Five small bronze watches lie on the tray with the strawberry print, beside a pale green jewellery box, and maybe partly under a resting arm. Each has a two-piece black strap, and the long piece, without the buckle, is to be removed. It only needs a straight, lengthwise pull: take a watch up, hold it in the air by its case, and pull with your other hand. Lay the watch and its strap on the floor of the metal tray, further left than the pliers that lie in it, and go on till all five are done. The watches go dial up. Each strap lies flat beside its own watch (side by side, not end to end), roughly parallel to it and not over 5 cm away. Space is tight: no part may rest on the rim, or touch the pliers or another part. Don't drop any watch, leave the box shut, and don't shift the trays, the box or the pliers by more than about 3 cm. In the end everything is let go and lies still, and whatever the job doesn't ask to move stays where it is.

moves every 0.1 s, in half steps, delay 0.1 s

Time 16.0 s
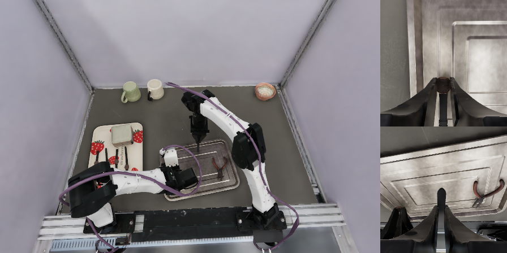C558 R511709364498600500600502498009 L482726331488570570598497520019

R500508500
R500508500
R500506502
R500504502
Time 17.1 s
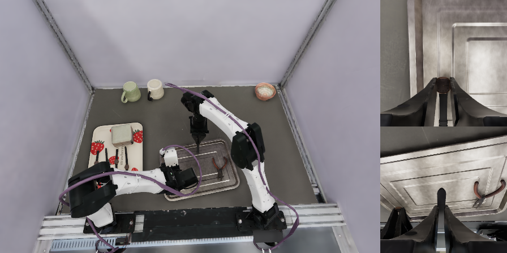C558 R511710364499600499600501499009 L482726331487570570598498520019

L494520496498498508500
L496510498498500506514
L498504498500500504508
L498500498500500502505
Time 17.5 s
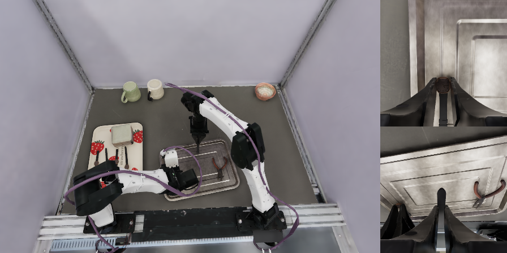C558 R511710364499600499600501499009 L481729331485570569598500521029

hold
L506482500502500494500
L512464503503500486500
L508438502503500486500
L504416502503500488500
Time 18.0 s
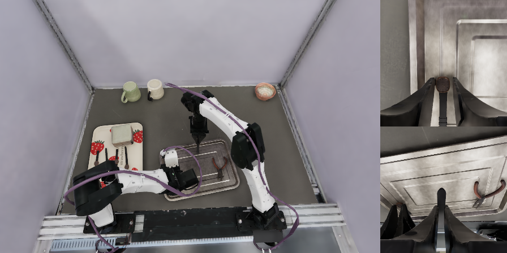C558 R511710364498600499600501499009 L481727331486570570598498521026

L462400510500502494506
L421396517500504500506
R493502484502496500492 L367422524498508506505
R483506467502492500492 L329456524493512512500
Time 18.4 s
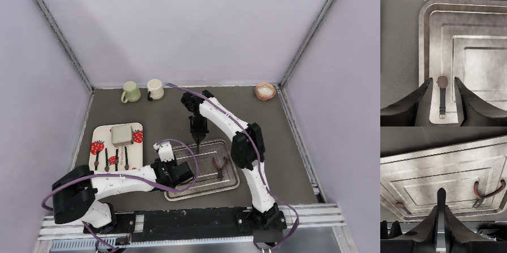C558 R511710364499600499600501499009 L475710335490567574597489523031

R467512436502488502492 L315496520487516517500
R450508416504486504492 L329510522487522513500
R436500405510486508492 L355518526490528510500
R428496405514490511492 L371526526492534506500
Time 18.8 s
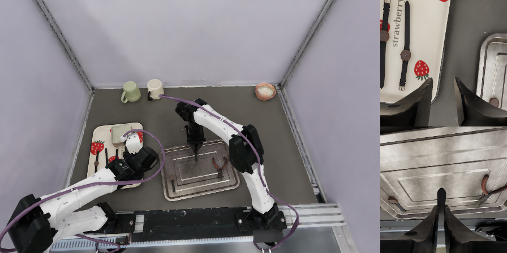C558 R505714350502600495600498509009 L441709339481569570596497529032

R428504403512492511492 L417548524494538504500
R430512403510496510492 L455568524496542502500
R436526413510496510492 L499570520500542500500
R441536421510496510492 L519558523504536496500
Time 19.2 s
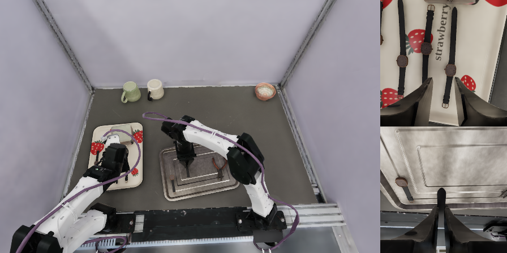C558 R495717333501600497598499518009 L425720339482574565597504523032

R452544446510496510492 L527526527510526492500
R461548466509496512492 L527502529512520491500
R474544489507500512492 L523490525512514491500
R484542501508504510492 L519492519510512492500
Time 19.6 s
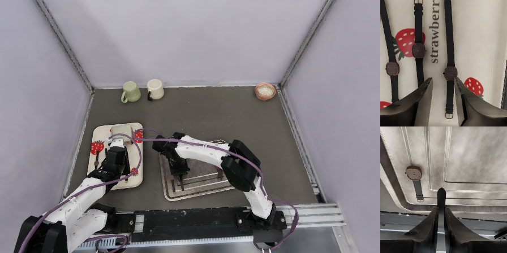C558 R490724324499600499597501523009 L426724341486573567599503516032

R488526505506504508492 L517496513506510492500
R490516506506504506492 L518496511506510492500
R492510504504504504492 L514498509504508494500
R496510502 L510500504502506496500
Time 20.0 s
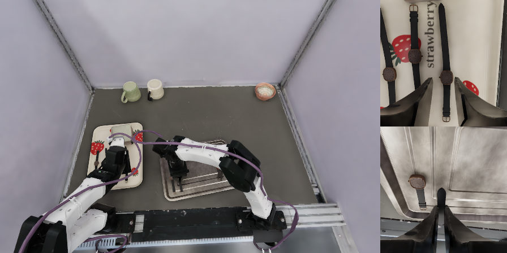C558 R489726324496600500597503523009 L427723342490571569599501513032

R498510500 L506498502
R500510498
R502508498
R502506498
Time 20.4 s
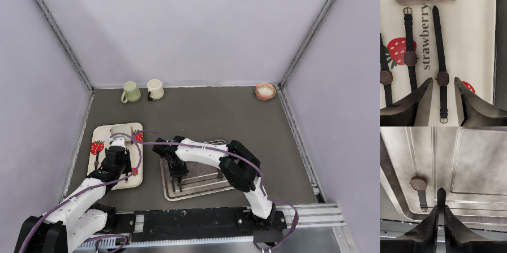C558 R489728324496600500598504521009 L428723342492571570599500512032

hold
hold
hold
hold
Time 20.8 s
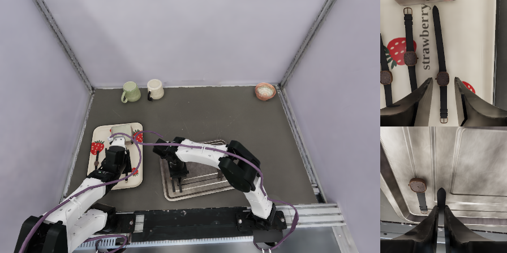C558 R489728324496600501598504521009 L428723342492571570599500512032

hold
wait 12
R500504502500498498492 L498512502
R502510502498496496492 L496522500
R502514500498496496492 L498530500
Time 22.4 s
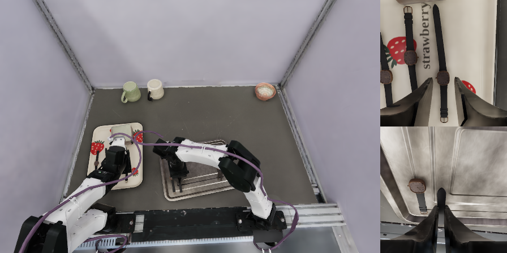C558 R489728324496600501598503521009 L428724342492571570599500512032

R504520500496496494492 L498534500
R504520500496496494492 L500526504
R504518500496496494492 L502520510
R504518500496496494492 L502512510506498498500
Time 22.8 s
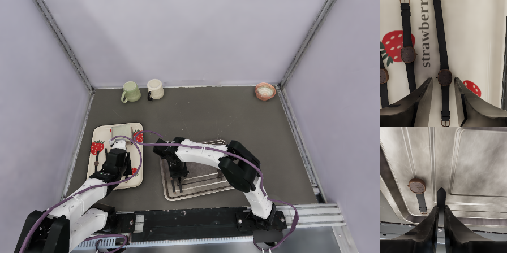C558 R489728324496600501598503521009 L427728341491572568599501512032

R504518500496496494492 L502508508
R504518500496496494492 L500504506
R504518500496496494492 L500502506
R502516500 L500504504
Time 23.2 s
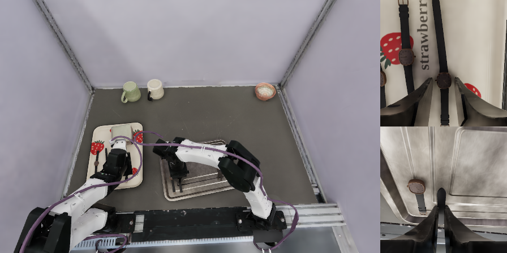C558 R489730324497600500598502522009 L428729342492572569599500512032

R500508500 L500504504
L500504502
R500496500 L498504502
hold
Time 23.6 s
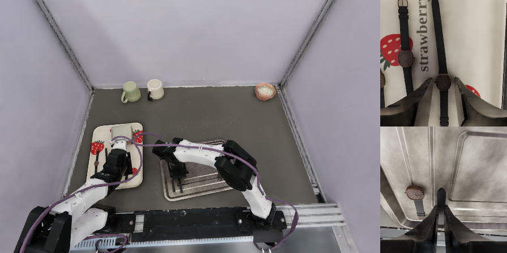C558 R489731324499600500597501523009 L428729342492571570599500512032

hold
hold
L498502496
L498502496
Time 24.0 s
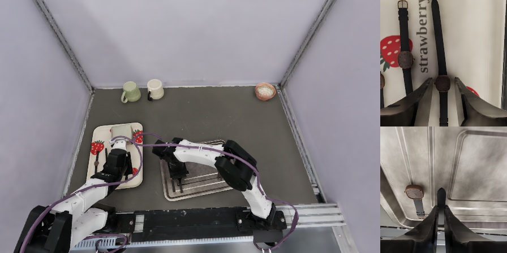C558 R489731324499600499597501523009 L428729342491570571599499513032

L498502496
L498502496
L498502496
L498502496
L498502496
hold
hold
L498502496
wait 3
R500498500500502502514 L500502498498502500469
R500498500500502502509 L500502498498502500469
R500498502502502502508 L500502498498502500479
L502502500498502500482
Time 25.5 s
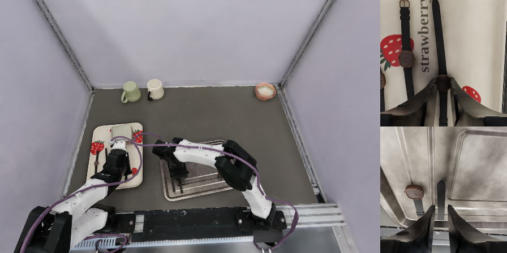C558 R489731324499600499597501523018 L427729342491570570599499513019

R494480504504500506500 L502482500498502500482
R490462506505500512500 L502462500498502500482
R490438506505500512500 L502424500
R492418506506500510500 L506384508
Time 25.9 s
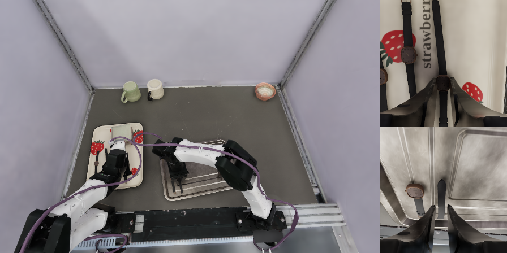C558 R489728324497600501597503523018 L427728340490573568599501513019

R505406522502506506500 L543358520506510498490
R516402539500514502500 L577356515504516498490
R535412566498520498518 L626406506498520500490
R554424584496524496518 L654448501496518500490
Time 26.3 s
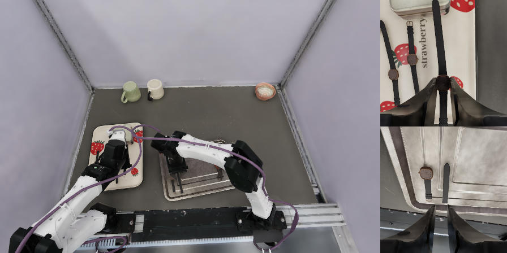C558 R488716329494600503598506520022 L437706343498570571600499504019

R566438599496524496514 L664484503498512500490
R570452599494522494500 L666494511502508500490
R568466595492518494500 L671486522508504494490
R566478595490516492500 L681472532515504489490
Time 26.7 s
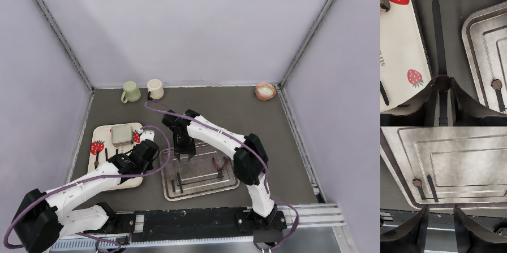C558 R497706346493600505600507504036 L462710341503576565599506489019

R566488593488516489500 L689470534517506485490
R566488593488514489500 L691476532515508485490
R557490575488514491500 L681476530515510485490
R552490554488514491500 L669474528513512483490
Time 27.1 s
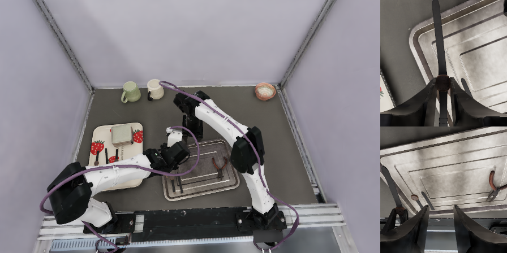C558 R505702364495600505600505493036 L488712343508576565598506480019

R534514511488510491500 L637472524513508485490
R521534481488504493500 L613472521513502485490
R506550462490500494500 L577472517511498486490
R496544466 L551474514511496488490
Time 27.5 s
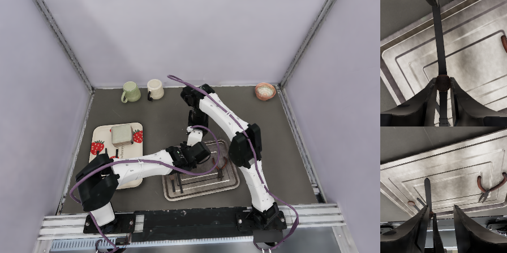C558 R511708364502600496599498488036 L504712345513574566597504476019

R481518483508500506500 L532474511509496488490
R476502493514500511500 L526474511508496490490
R480492503514502511500 L526476509508496490490
R484492507510502508500 L526476509508496490490
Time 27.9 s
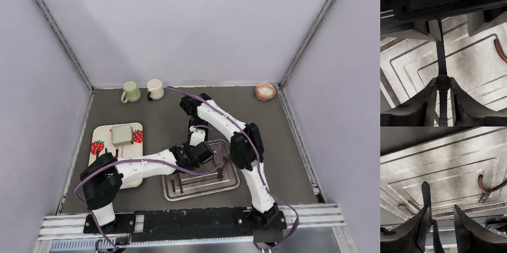C558 R510712360502600497599498489036 L505711345513574566597504477019

R486490509508502506500 L524478509508498490490
R488492505506502504500 L520482507506500492490
R490492504506502504500 L514490507504500494490
R490492504504502504500 L508494504
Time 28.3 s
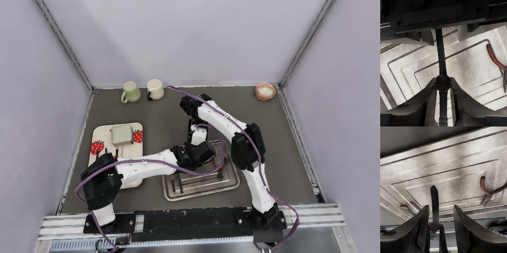C558 R509712360501600498599499489036 L507709346515571569597502477019

R492492502 L506498502
R496492500
R498492502
R498492500
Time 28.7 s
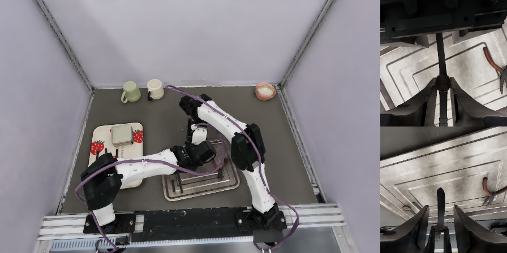C558 R508712361499600500599500488036 L508708346515571569597501478019

hold
hold
hold
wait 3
R500500498500498500464
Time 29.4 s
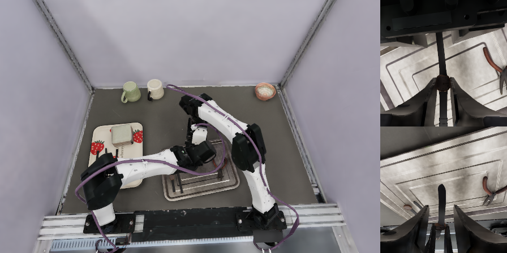C558 R508711361499600500599501488036 L508709346515571569597501478019

R502500498500498500464
R502502498500498500476
R502502500500498500492
R502502498500498500492
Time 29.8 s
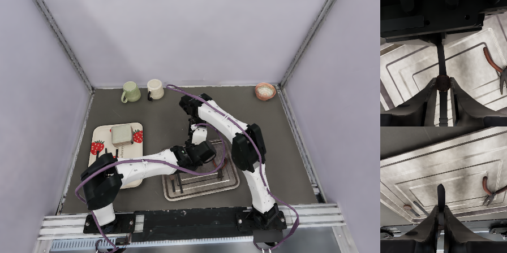C558 R508711361499600500599501488008 L508709346515571569597501478019

R502502498500498500492
R503498526508500500492 L495512470494504504490
R504494552516502503492 L493524442490508508490
R505492578524504503492 L490534415483510511490
R503490604532506503492 L483546393477514513490
R498492630542506506492 L476562371469518517490
R497496656552510506492 L471576347459524520490
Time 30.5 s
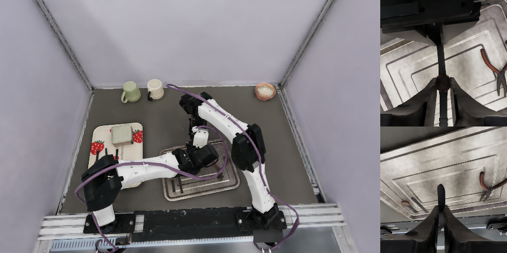C558 R509709360501600497599499489008 L509707344514565574598501481019

R498498684564512509492 L468590324451530526490
R498496716576514511492 L463600304445534532490
R494494720582514512492 L458598312442536533490
R502492684568514509492 L459578352451528530490
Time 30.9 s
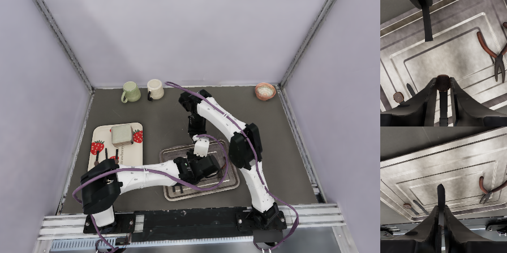C558 R507706376495599516599508486008 L510716324518576563594505467019

R513514575522502495492 L458532460479488511490
R507530512496492490492 L455516516498462502490
R505532480486488489492 L454514538506450498490
R508534454480486489492 L451514556514442497490
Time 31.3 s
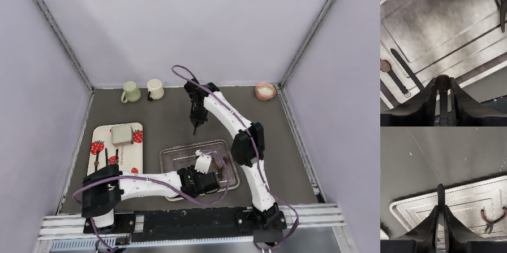C558 R509705384494597525598510485008 L508719319515580558596502473019

R507534430474484489492 L449518572518438497490
R508532416470482491492 L449518576520436497490
R506512420474482495492 L455522564522436497490
R507496428478484497492 L462522552522436495490
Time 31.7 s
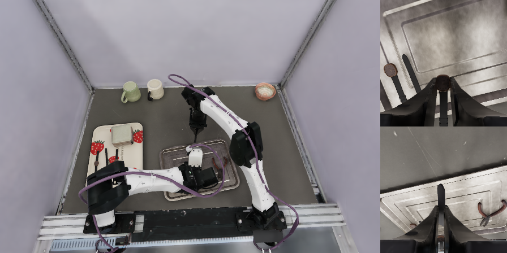C558 R509711373498599512599503490008 L503722328500576565600500500019

R508492444478484497492 L468520539520452497490
R508496452476484495492 L469516529514468501490
R510504466480488495492 L469506521510482504490
R507504480486490495492 L471500517508488506490
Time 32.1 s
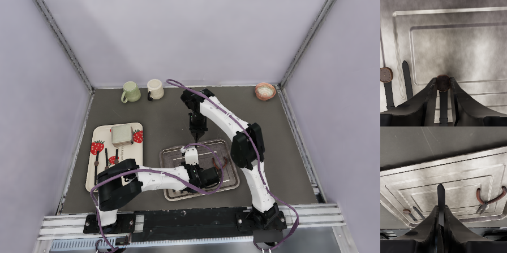C558 R509708367497600505600503496008 L503726331492572568598495517019

R507512488490494496492 L473500513506492506490
R504514492492494496492 L473500511506494508490
R504516494492496496492 L473500511506494508490
R504516496492496496492 L473500511506494508490
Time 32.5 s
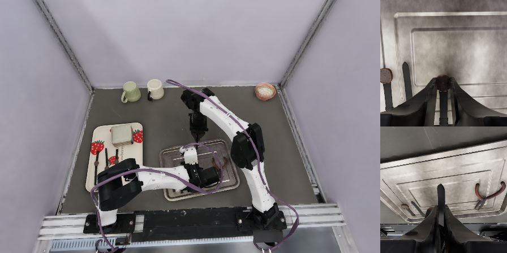C558 R510707366497600503600503497008 L502726332491572569598495518019

R502516496494496496492 L474502509504494508490
R502516498494498498492 L476504505502496508490
R502512498 L480504499500498508490
R502506498 L486504495498500506490
